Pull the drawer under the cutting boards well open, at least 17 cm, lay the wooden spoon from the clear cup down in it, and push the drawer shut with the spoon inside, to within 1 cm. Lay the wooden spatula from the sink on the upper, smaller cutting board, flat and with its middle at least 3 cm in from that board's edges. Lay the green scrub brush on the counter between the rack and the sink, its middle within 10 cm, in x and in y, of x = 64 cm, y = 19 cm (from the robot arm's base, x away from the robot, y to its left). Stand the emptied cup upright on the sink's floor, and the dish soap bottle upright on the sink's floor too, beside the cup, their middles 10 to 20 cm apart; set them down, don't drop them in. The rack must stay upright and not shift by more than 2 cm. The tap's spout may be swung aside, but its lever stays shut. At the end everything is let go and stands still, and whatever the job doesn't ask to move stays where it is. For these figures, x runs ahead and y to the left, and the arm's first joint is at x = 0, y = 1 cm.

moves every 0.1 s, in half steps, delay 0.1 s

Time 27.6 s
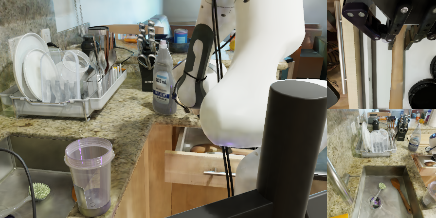C524 R559643490550586490483498401027e541493425

R499546514
R499542514
R499540512
R499536512
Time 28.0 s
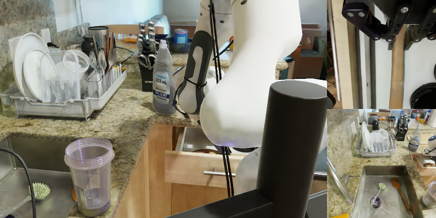C524 R559649490550586490483498401027e540497429

R499534512
R499534512
R499534512
R499532510
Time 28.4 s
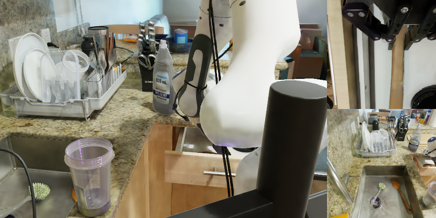C524 R559651491550586490483498401027e540499431

R499526510
R499522510
R499518510504502502521
R499516510506502502521
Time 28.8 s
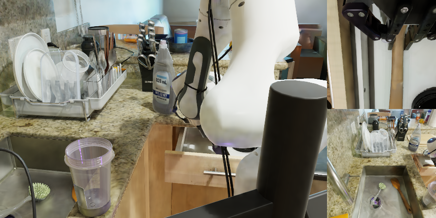C524 R559653491550586490483498401027e540500432

R499516508504502502521
R500514506504500500513
R500512504502500500505
R500508502
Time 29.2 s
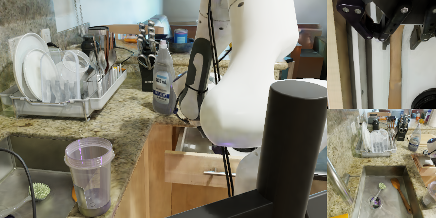C524 R559654492550586491483500402048e540501433

hold
hold
hold
hold
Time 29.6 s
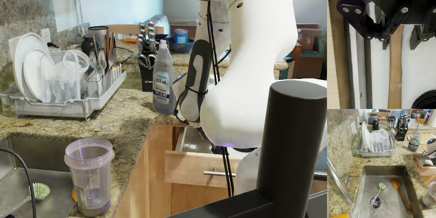C524 R559656492550586491483500402048e540501433

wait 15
R500460498502510506500
R498424498503518510500
R499388488505532518500
R498364476505540522500
R495376454507546522460
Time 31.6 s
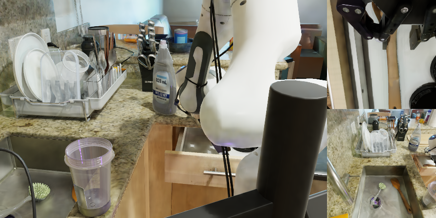C524 R559648494547588491476503403048e541498430

R500500500500500500460
R500500500500500500460
R500516498496492498464
R497520492496498500473
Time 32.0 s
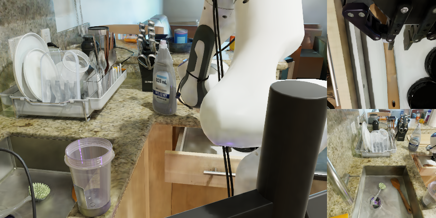C524 R560644494546588492473505404022e542495427

R494518496498500500483
R494514498498500500492
R494514498
R494514498
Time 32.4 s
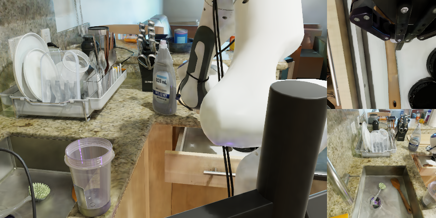C524 R560645494546588491474504404000e542495427

R494512500
R496510502
R498506504
R500502506
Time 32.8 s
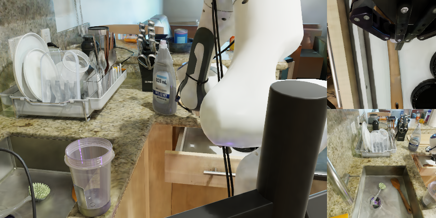C524 R560647493546588490474503404000e542496428

R499500508
R499498508
R500498504
hold
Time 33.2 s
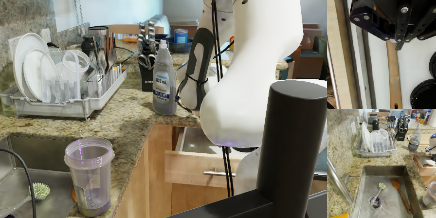C524 R559647494546588491474504404000e542496428

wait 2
R497484482498504504500
R494468466495510508500
R493446449497518512500
R494426435497524516500
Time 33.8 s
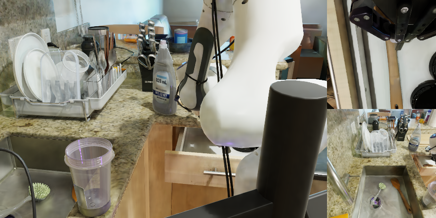C524 R559646493545589490471503404000e542495427

R497406422501532520500
R498396412505538522500
R498408408507544522500
R496424404509546521500
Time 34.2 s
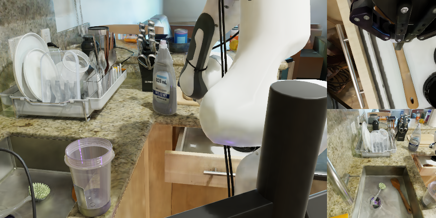C524 R558637487535592485455503411000e545489419

R494448403511548519500
R492466407513550515500
R490480413515552515500
R487486417517554515500
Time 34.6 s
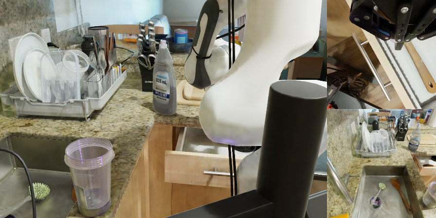C524 R558631478526595483437503422000e547482408

R489486419517554513500
R491486421517556513500
R493484423517556513500
R493484423519556513500
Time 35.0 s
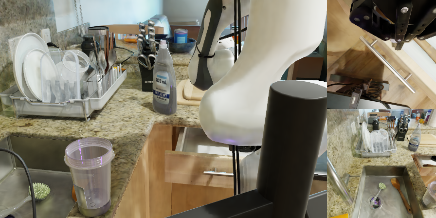C524 R556630468515598484417504444000e547479400

R495486428519554511500
R497490428519554511500
R496498434519554511500
R498506438519556509500
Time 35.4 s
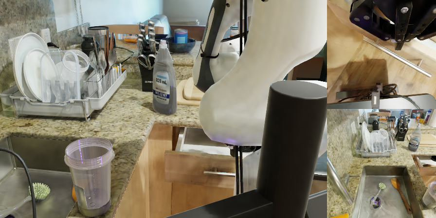C524 R555630461508599488406503465000e548477393

R499516450518552507500
R501520458516546507500
R502520468514538505500
R504516474510528505500
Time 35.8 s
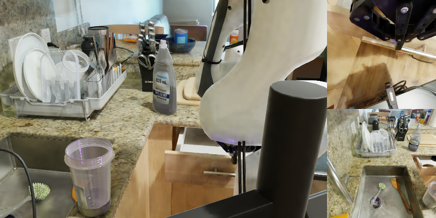C524 R554633455502600496400502492000e548476389

R505518480508524503500
R507518484506520502500
R507522486506518502500
R509524487506518502500
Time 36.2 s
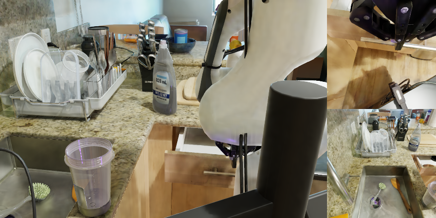C524 R554635454501600499400501502000e548476390

R509522487504516502500
R507516486502512500500
R507510488502508500500
R507504488
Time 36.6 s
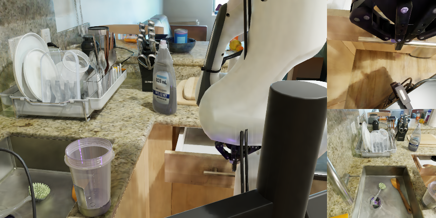C524 R554638454500600501400500508000e548477393

R507502488
R507502488
R507500488
R505500492
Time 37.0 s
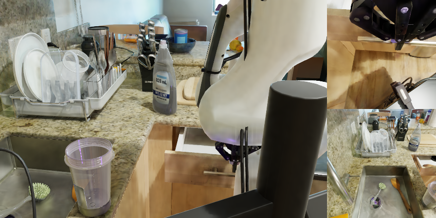C524 R554639453500600501400500510000e549477394

R504498496
hold
hold
hold
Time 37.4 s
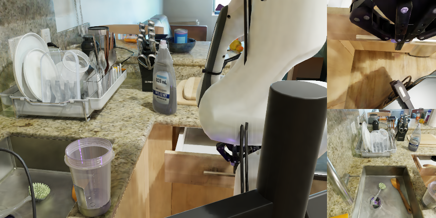C524 R555639452500600502401500511000e549478395

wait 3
R500528500
R500558500
R500562498
R498568504
R497566512
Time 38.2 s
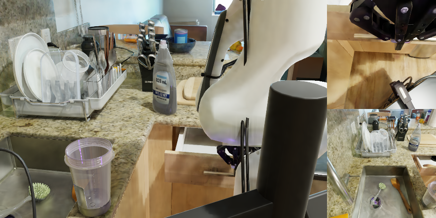C524 R555642452500600503401500511000e549479399

R498550528
R500538538
R501528548500498500500
R502522554504500500500
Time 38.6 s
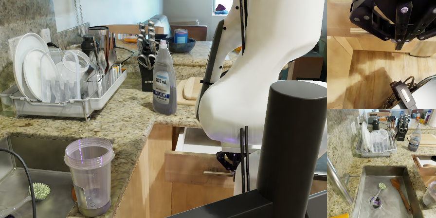C524 R556647454501600503401500511000e550482407

R504518562508500501500
R508520569510500499500
R510520591516502499500
R513520611522502497500
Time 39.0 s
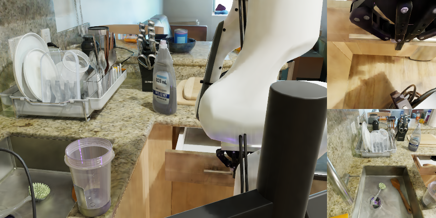C524 R557648460501600506401500512000e550484410

R516522625526502498500
R518522631526504496500
R516524631526504498500
R516526629526504498500
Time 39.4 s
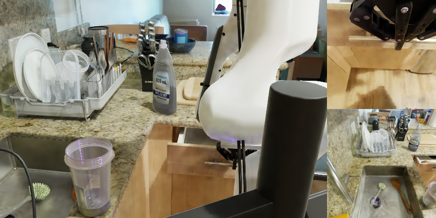C524 R559647473503598518401501513000e551487416

R514528627526504498500
R514528627526504498500
R512530625526506498500
R512532625526506498500
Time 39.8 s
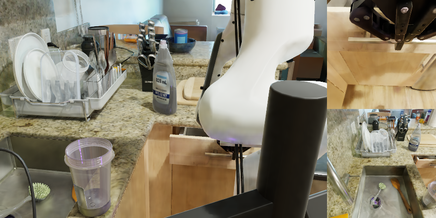C524 R562647488505595531401501514000e552492423

R510532619522506497500
R509534613520504499500
R506534595514504501500
R503532580510504501500
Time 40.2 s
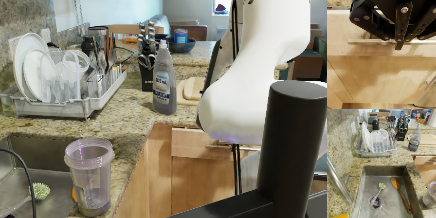C524 R564647502508591542401501516000e553497429

R502532568
R500532560
R497532546
R496532534
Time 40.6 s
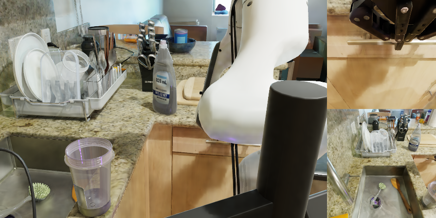C524 R566647510508589545401501517000e553500432

R495532522
R493532516
R487514491494500502540
R480496467494500502540
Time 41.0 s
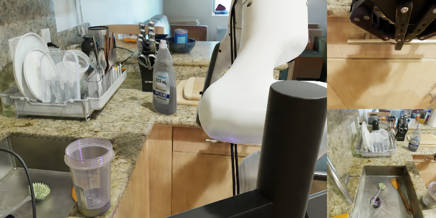C524 R566647511508588546401501517001e553501433

R467460448486494503540
R454426431480488503534
R440390430472480504526
R432366433466472504517
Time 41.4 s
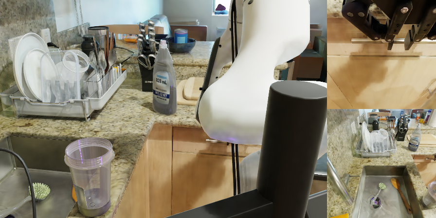C524 R564643507507591542401501515033e552496427

R428354435464470504508
R430354435464468502500
R440376440468470500500
R449400445472474500500
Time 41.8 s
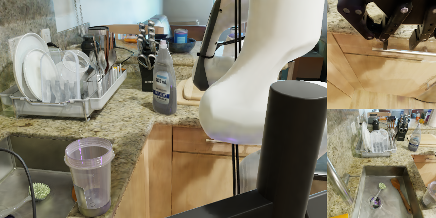C524 R556623500501596527400500503045e549481405

R465442460480482499500
R478476474488488499500
R483500485492492499500
R487514489492494499500
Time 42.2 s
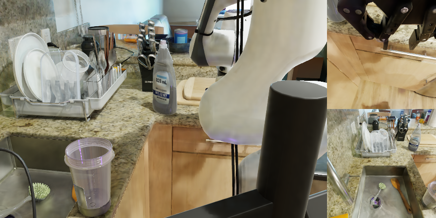C524 R552611496499598520400500495045e547477392

R487514489492494499500
R486512493494496500500
R488510497
R490508501
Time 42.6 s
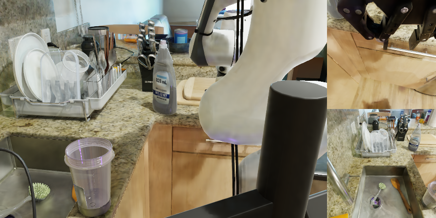C524 R551612494498598518400500494045e547477391

R496506502
R500504504
R502502504
R502500506
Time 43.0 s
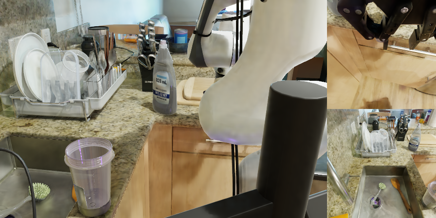C524 R550613494498599517400500493045e547477392

R502498506
R502498506
R502498504
hold
hold
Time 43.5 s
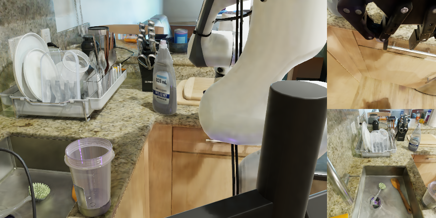C524 R550613494498598517400500493045e547477392

hold
hold
R492500503500494498500e500500504
R461500516500480498500e495504512
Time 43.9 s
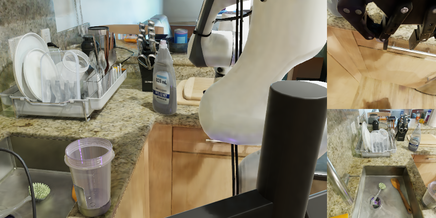C524 R550613494499598517400500493045e547477393

R414500530498460496500e486508527
R353500545498434494500e475512542
R294504553499412492500e462518558
R244508550499392490500e445526569
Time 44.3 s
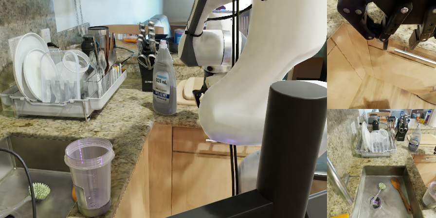C524 R538612498498599517404503473045e545478395

R201512533499376488500e427534573
R280514520499406492500e442528558
R263516501499400490500e428534555
R239520475501384488500e413540548
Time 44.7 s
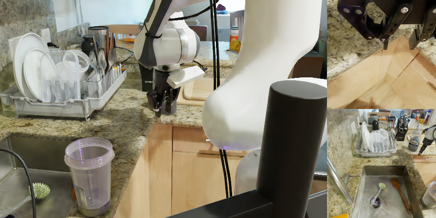C524 R497613501494599515431506428045e536481403

R297514477501408490500e430532536
R253518444503398490500e410540528
R229522410505384488500e397546519
R294518429503408492500e417538513
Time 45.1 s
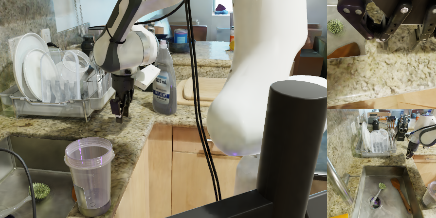C524 R462615494493599512475510404045e525486407

R268522393503402492500e404544502
R266524367505394490500e398550491
R326518401505418492500e422538491
R318520372505414492500e417542481
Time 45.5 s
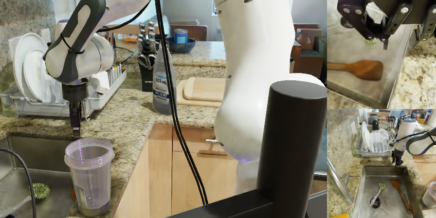C524 R427618476492599510525512404045e511491407

R329520361504414494500e419544475
R333518353504412494500e420544469
R355518360504424494500e430540467
R396514399504444496500e448532475
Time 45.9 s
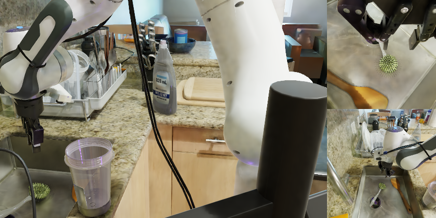C524 R405620457491599508558512420045e501496403

R443508450502466498500e471520488
R475502490502482500500
R491498509500490500500
R497496510500494500500
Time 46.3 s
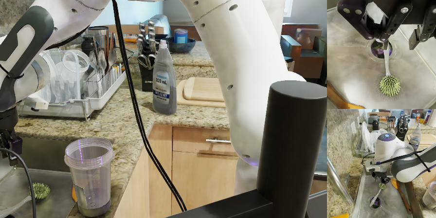C524 R393623443491599508574512434045e495500400

R496496504500494500500
R494496500500494500500
R494498498
R496500498
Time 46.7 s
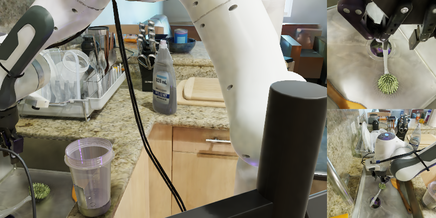C524 R393622444491599509575512435045e495500400

R498500498
R498500496
R498500496
hold
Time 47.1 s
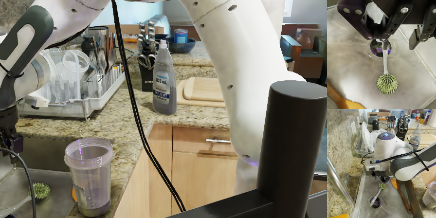C524 R392622444491599509576512436045e494501400

R498500496
hold
R498536500e488516507
R497612508498504502500e458556523
R501688512498508502500e434596536
R501704514500508504500e429608538
R497654514502508504500e444586526
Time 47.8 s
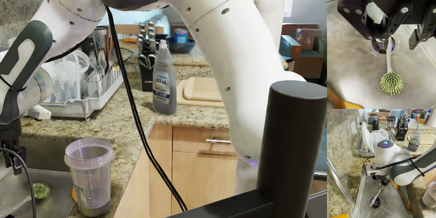C524 R394636444492599507576510436045e491505402

R489582511504506504500
R481518511504504504500
R481484509506504504500
R485478509506504504500
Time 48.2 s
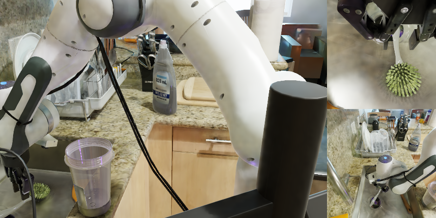C524 R394653445492600506575510435045e484516406

R496486506
R504490504
R506494502
R508496501
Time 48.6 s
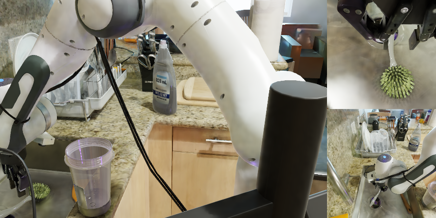C524 R392651446491599508574512434045e484516405

R508498499
R508500497
R506500496
R504500496
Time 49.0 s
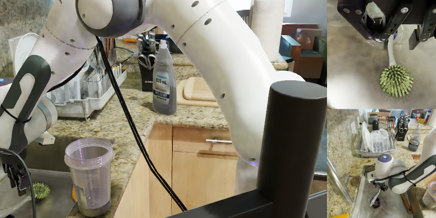C524 R392651446491599509574512433045e484515405

hold
hold
hold
hold
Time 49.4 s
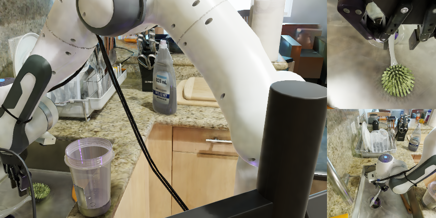C524 R393650446491599509574512434045e484515405

hold
R500528500
R500556500
R498568502
R496574504
R492568505
R486556507
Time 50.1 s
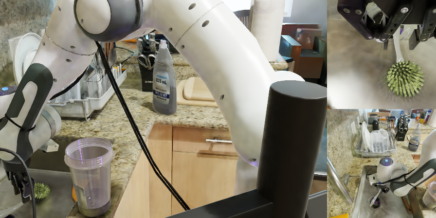C524 R395656445491599508574512434045e483517405

R481538509
R479526509
R477518511
R479514511
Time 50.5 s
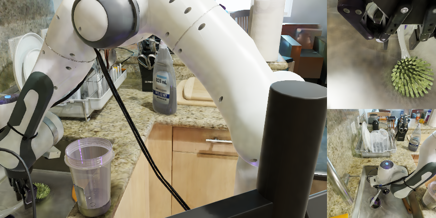C524 R396661444491599508574512434045e482520406

R481514511500500500460
R481516509500500500460
R486516507500500500460
R490514505500500500467
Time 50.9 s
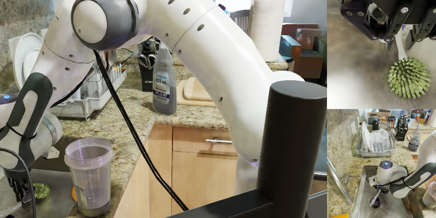C524 R394662445491599509574513434028e481521406

R496508504500500500476
R498502502500500498485
R502500498498500498492
R504498498498500498493
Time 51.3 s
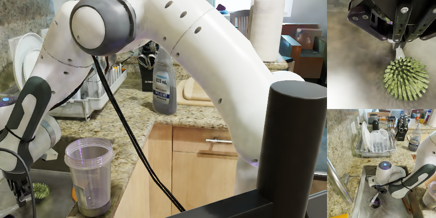C524 R392663446490599509574513434007e480523407

R504500496498500498493
R504500496
R504500496
R504500496
